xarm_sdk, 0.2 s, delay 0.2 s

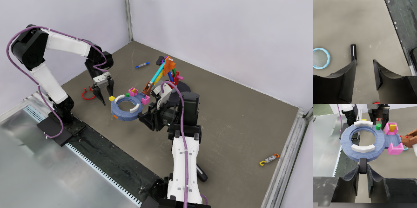R 117 -77 209, -6 98 -19, 99 3 -15, 16. L 168 185 83, -23 -71 -67, -95 32 -1, 38. Camera -230 -399 776, 54 42 -73, 60 -80 -1
right.set_servo_cartesian([116.7, -77.3, 208.6, -142.9, -76.0, 55.3])
right.set_gripper_position(158)
left.set_servo_cartesian([168.0, 185.2, 83.5, -178.7, -48.2, -109.8])
left.set_gripper_position(373)

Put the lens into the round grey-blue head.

right.set_servo_cartesian([116.8, -77.3, 208.5, -143.0, -76.0, 55.4])
right.set_gripper_position(0)
left.set_servo_cartesian([170.8, 175.7, 68.0, -180.7, -45.3, -109.5])
left.set_gripper_position(375)
